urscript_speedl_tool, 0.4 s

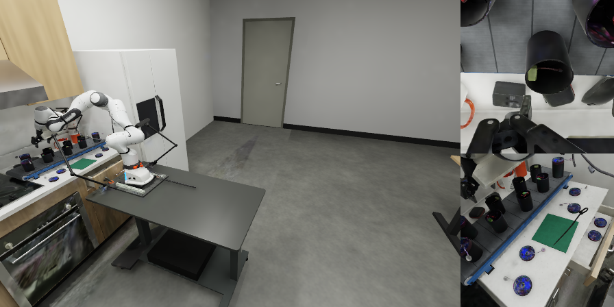R -1494 729 1594, -41 91 12, -32 -2 -95, 83. Camera 1081, 0 45 89, 100 0 0

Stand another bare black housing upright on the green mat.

speedl(in_tool([0.001, -0.005, 0.003, -0.01, 0.00, 0.02]), a=5)
rq_move(1)
